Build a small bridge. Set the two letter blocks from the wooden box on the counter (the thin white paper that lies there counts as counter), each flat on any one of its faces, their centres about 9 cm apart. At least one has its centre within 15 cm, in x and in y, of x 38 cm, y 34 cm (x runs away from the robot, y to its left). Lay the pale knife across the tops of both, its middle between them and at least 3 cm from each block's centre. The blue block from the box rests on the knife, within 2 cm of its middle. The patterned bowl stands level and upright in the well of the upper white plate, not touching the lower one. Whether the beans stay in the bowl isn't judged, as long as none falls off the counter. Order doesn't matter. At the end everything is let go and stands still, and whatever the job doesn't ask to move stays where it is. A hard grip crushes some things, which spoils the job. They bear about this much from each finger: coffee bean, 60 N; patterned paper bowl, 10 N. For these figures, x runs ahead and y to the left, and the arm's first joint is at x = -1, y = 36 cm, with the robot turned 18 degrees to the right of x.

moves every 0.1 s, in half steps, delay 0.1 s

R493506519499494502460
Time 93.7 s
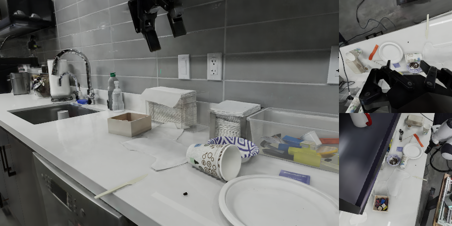C513 R501499353529596495451520585088e370434312

R486512537499486502460
R469526580498470507460
R455538611496458509462
R446548638495448512472
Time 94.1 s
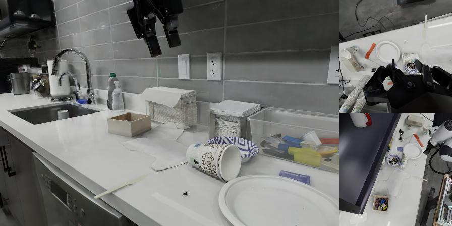C513 R498502362527596496441519579054e372433312

R441552650493444512482
R442554654494440514492
R444554653494440514500
R446552653496440514500
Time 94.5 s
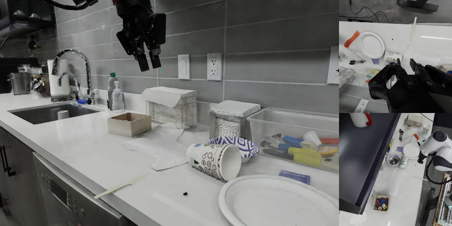C513 R488510385521598500420518558036e377432314

R451548655496440514500
R451546657496440514500
R454544661494440514500
R455546663494438514500
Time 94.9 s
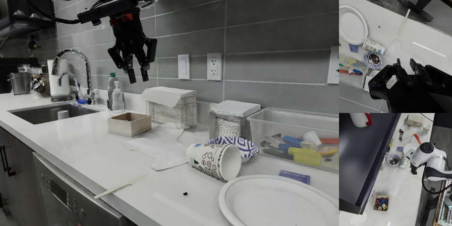C513 R478518407515599502406513530036e386430321

R455546665494438516500
R456548666494440516500
R457548668494440516500
R457548668494440516500
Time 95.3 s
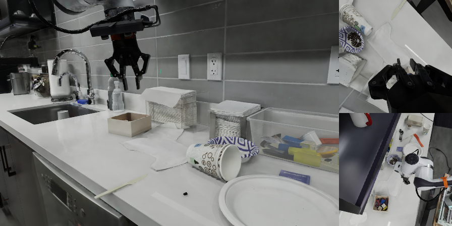C513 R469525430507600502400507499036e395431335

R455548669492440517500
R454548667492440517500
R452548668490440517500
R452552666490438517500
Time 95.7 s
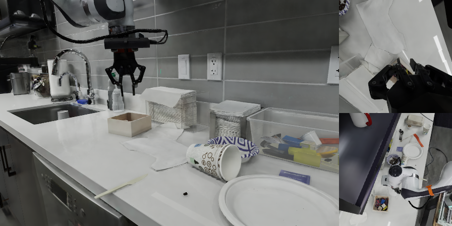C513 R460533454501600500405501469036e404436352

R452558666491436519500
R457564654492452517500
R464570643495468512500
R473568618496482507500
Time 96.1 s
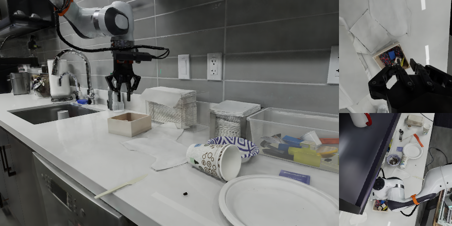C513 R451543476495600497416494446036e411446369

R482562597497490505500
R493546569497494503500
R498530551
R504512530
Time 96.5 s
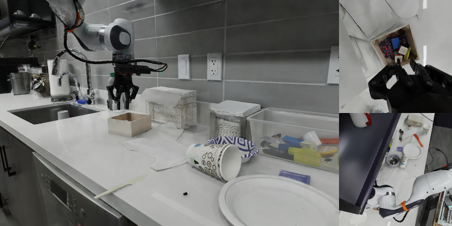C513 R447553488492600496419492442036e415455379

R505500517
R504494507
R503492503
R502494501
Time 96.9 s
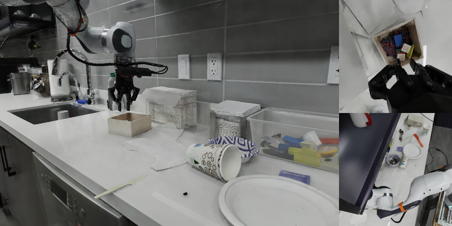C513 R448553490492600496419491442036e415457382

hold
hold
hold
hold
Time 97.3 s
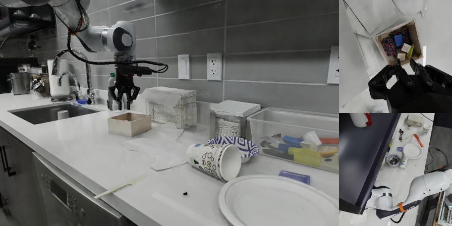C513 R448553490493600495419491442036e416458382

hold
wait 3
R502516501
R502532501500504500500
R501546504
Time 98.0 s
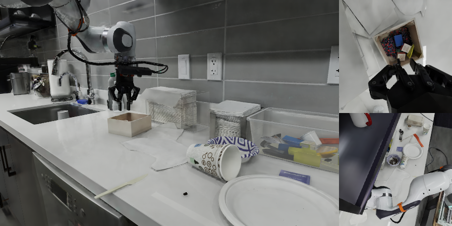C513 R448554490492600495419491443036e416459383

R500556506
R500554506
R498550507
R497542505
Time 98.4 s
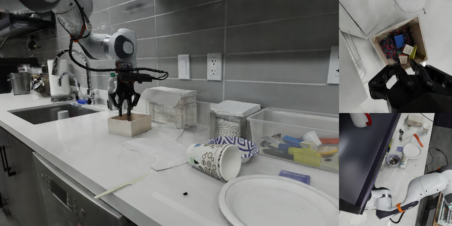C513 R448561490492599494418489444036e417461385

R496534501
R496530499
R496528499
R497522497
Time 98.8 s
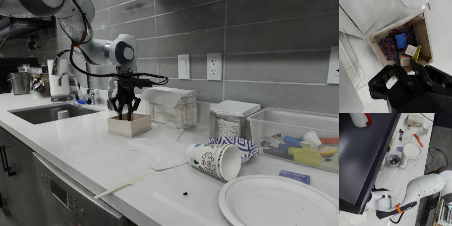C513 R448566491491599494418489444036e417463386

R497516497
R497510497
R497506497
R497506497
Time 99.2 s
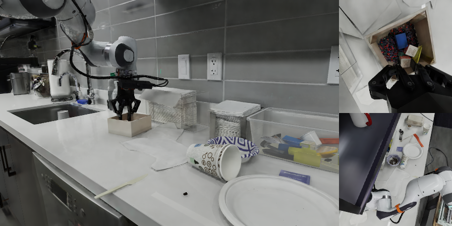C513 R448567491492599494418490444036e417463386

R496504495
R498500494
R500496494
R500492494
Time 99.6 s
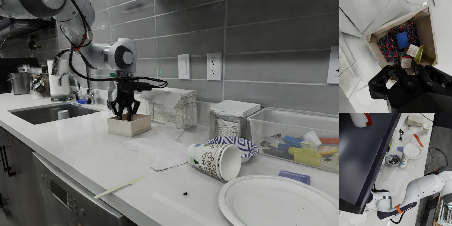C513 R447568491492600495418491444036e417463386

R501492496
R501494496
R503498497
hold
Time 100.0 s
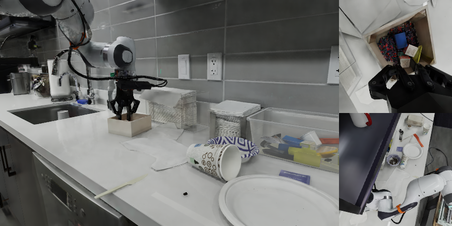C513 R447567490492600495418491444036e417462385

R504504499
R502504501
hold
hold
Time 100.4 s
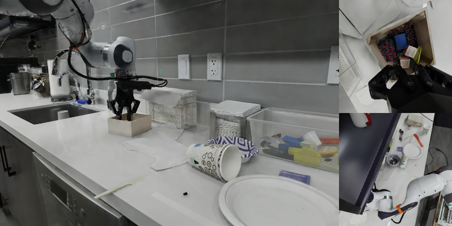C513 R447567490492600495418491444036e417462385

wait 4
R501502504500500500463
R501502502500500500463
R501500502500500500467
R501500502500500500470
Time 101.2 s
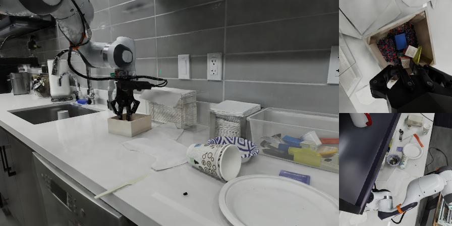C513 R447567490493600495418491444029e417462385

R501500502500500500470
R501500502500500500470
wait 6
R501490504
R503478503
R503468503
R502460499
R501436498
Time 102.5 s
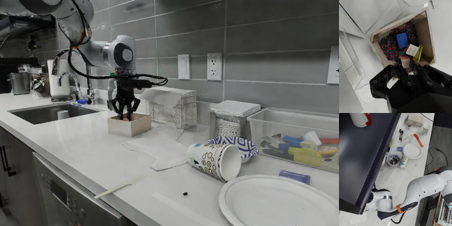C513 R448565492493600497418492444029e417462385

R500414494
R499394459496504501490
R497384424496508501490
R492416369497512503490
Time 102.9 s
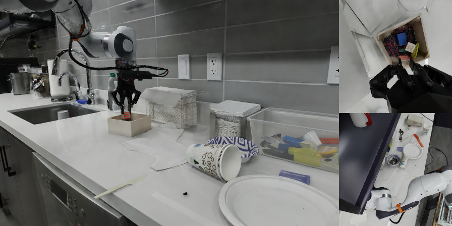C513 R449553491494600497417493444029e415457381

R485454325497516503490
R477488290497520505490
R472506277499522504490
R466510273501522502490
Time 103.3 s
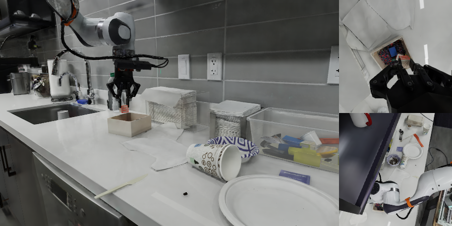C513 R450548471493600495413492451029e411445368

R464508273501522502490
R463508276502520501490
R462510280504520501490
R466532302504516499490
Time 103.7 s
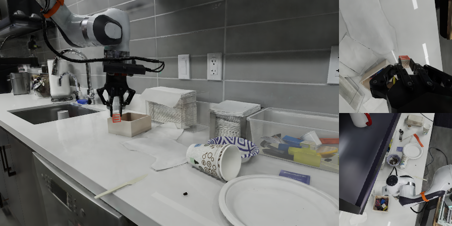C513 R449551442492599495408490462029e403435351

R468554322504512499490
R470572367504506499490
R475584405
R481572441
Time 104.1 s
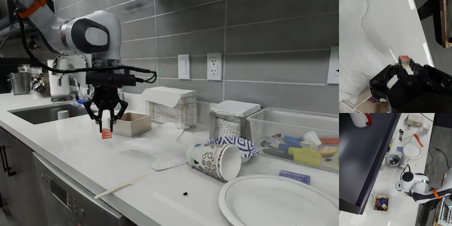C513 R446560422492600495406491468029e398431340

R487558462
R493542477
R496534485
R497522488
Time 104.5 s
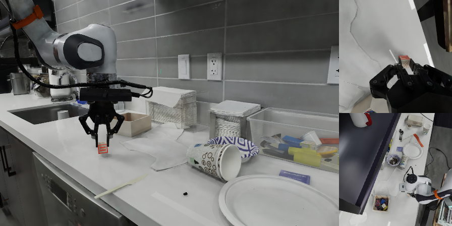C513 R445568418493600496406492468029e398431341

R497514490
R497506490
R497502490
R497502490
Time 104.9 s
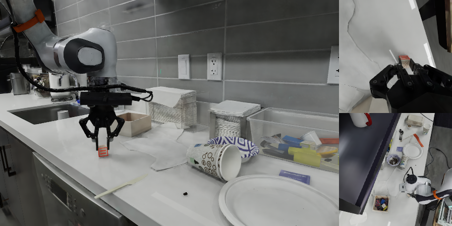C513 R445569418493600496406492468029e399432342

R497502490
R497502490
R495500491
R495498495
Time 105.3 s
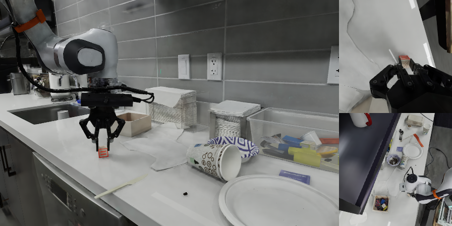C513 R445570417492600496406491467029e399432342

R495496497
R496494499
R498494499
R499494498
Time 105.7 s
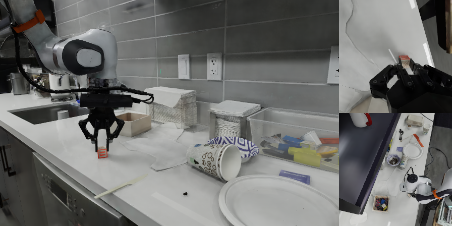C513 R445570417492600497406491466029e399432341

hold
hold
hold
hold
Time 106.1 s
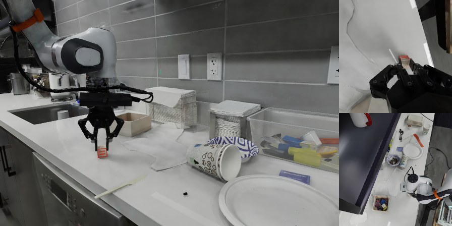C513 R445569417492600497406492467029e398431340

hold
R500502500501500502514
R500502500501500502514
R500502500500500500514
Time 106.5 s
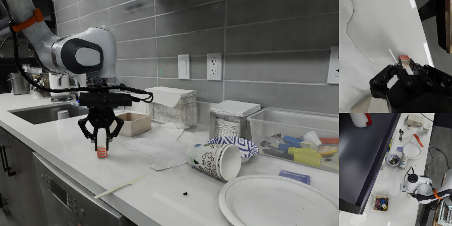C513 R445569417492600497406491467036e398431340

R500502500500500500508
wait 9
R501486502
R501472502
R501440502
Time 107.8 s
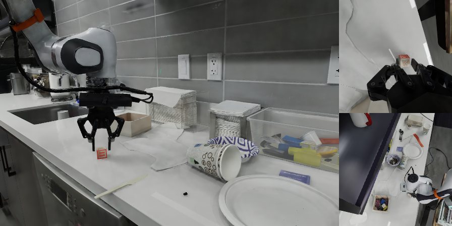C513 R445569417492600497406492467043e397431339

R500410500
R501384518500490500500
R502370537500480500500
R504396565500454500500
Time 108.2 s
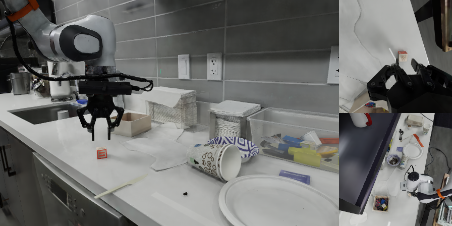C513 R445556419492600498407492463043e394430336

R504430586499434498500
R507466606499420498500
R513490617498412499500
R517504626496410499500
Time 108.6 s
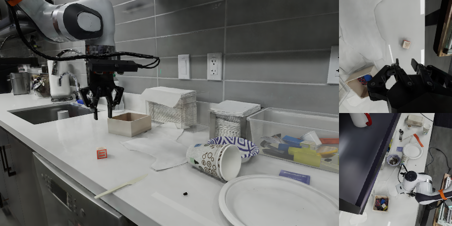C513 R445546432495600500426496432043e395431337

R521508633495408497500
R523508637495408497500
R521506638495408497500
R521506638495408497500
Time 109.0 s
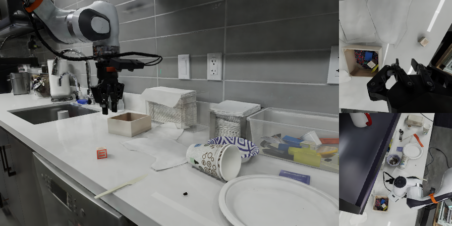C513 R446546450498600500466499406043e401434349

R523506637497408497500
R522514627497414497500
R521520617496420499500
R518534607496446499500
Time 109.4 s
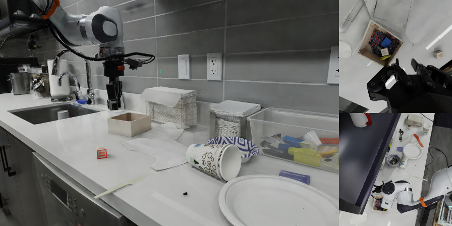C513 R447547467500600501510501401043e407440361

R516544601494470500500
R515546581494486500500
R512544565494494500500
R512530542494498500500
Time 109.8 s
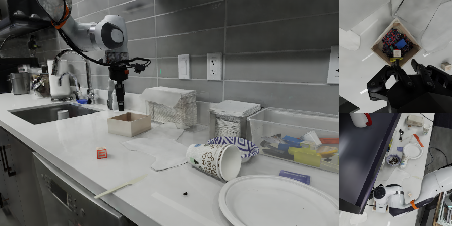C513 R448552479500600501523501403043e412446370

R509518524494498500500
R508508514
R507504509
R506502507
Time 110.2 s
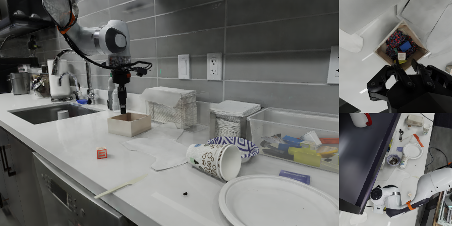C513 R449554481499600500523501403043e414449373

R504504505
R504506505
R502508506
R501506504
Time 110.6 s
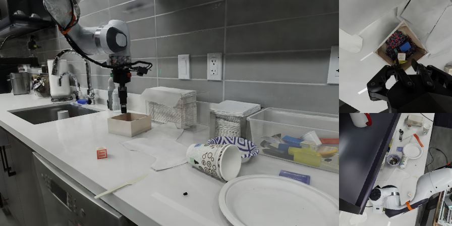C513 R450554482500600498524498403043e414450374

hold
hold
R499496498
R499496498
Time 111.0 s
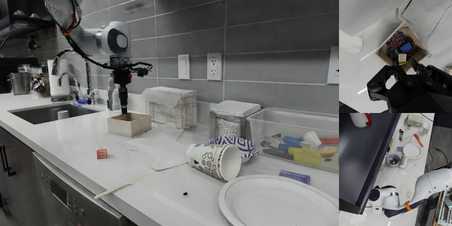C513 R450554482500600498524498403043e414451375

R499498496
R499498496
R499498496
R499498496
R499498496
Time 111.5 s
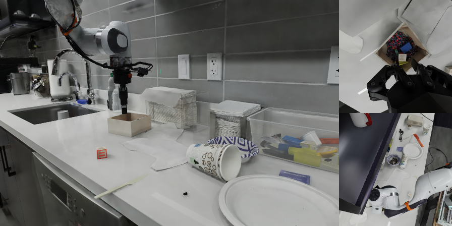C513 R450554482500600498523498403043e414451375

R499498496
R499514496
R498530499
R498544499
R498554501
R501556504
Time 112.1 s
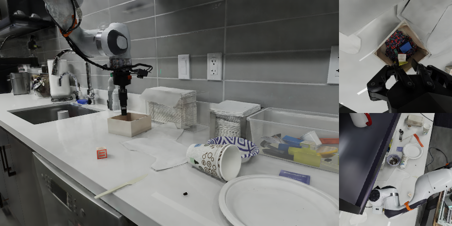C513 R449558481500600496523497403043e415452376

R502554506
R504548505
R504542505
R504536505
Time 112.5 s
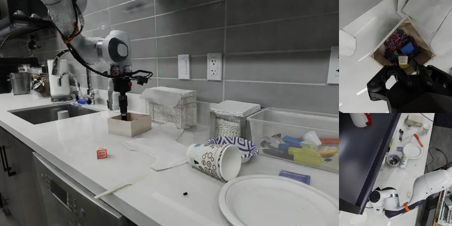C513 R449564481499600496524496403043e416453378

R504534505
R505526505
R505520505
R505514505
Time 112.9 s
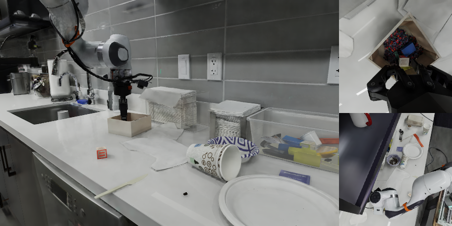C513 R449567481499600496524496403043e416454378

R505512505
R505512505
R504510501
R504508499
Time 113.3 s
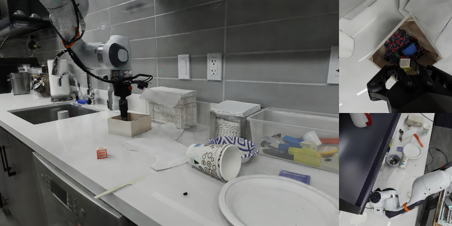C513 R449568482500600498523498403043e416454378

R502504499
hold
hold
hold
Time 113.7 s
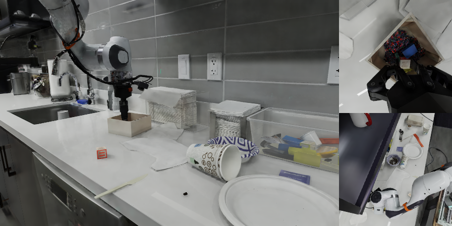C513 R450568482500600498523498403043e416455379

R500498500500500500460
R500498500500500500460
R500498500500500500460
R500498500500500500470
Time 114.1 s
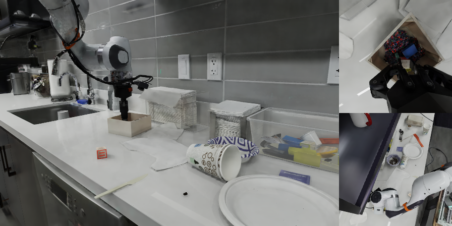C513 R450568482500600498523498403029e416454378

R500488500500500500471
R500476500500500500471
R500466500500500500471
R500456500
R499436498
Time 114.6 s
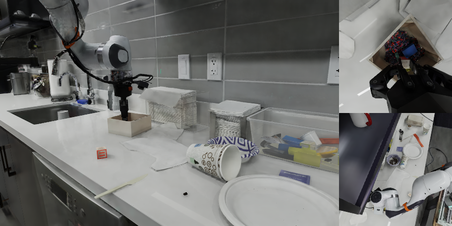C513 R450566483501600499523499403029e416454378

R497418497
R491396484496508501490
R485382471497516503490
R478406452499540504490
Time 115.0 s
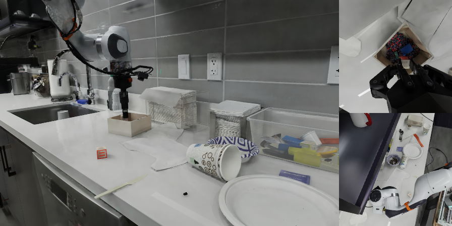C513 R451555482502600499521498402029e414450374

R470436440499562504490
R467472420498576507490
R464496404498584507490
R465504400499588504490
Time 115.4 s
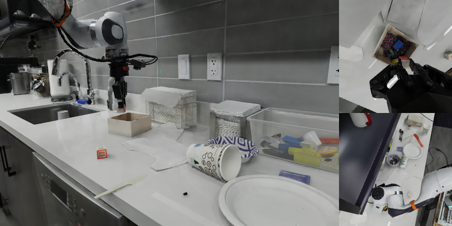C513 R448548474501600498487498401029e410444368

R467504399501588504490
R465502400502588501490
R464500402502588501490
R463500407502590501490
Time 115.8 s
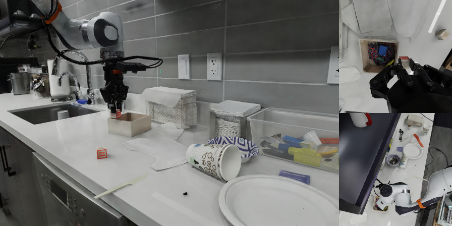C513 R446550462500600497445498417029e406439360

R462502411502590501490
R464506419504588501490
R468508426504588501490
R468532424504566501490
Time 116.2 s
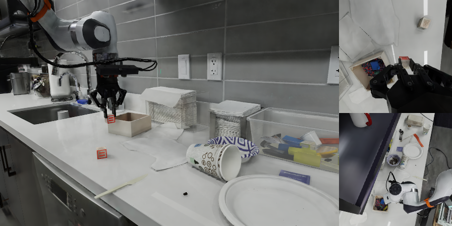C513 R442552450500600498414498450029e402435352

R467554420505542503490
R470568432503522503490
R474574447503512503490
R482558468502506501490
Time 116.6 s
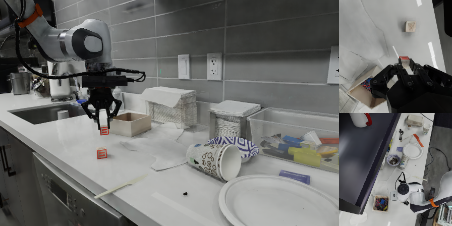C513 R439563440499600498406498465029e400434349

R487546483
R493534496
R496528501
R497518505
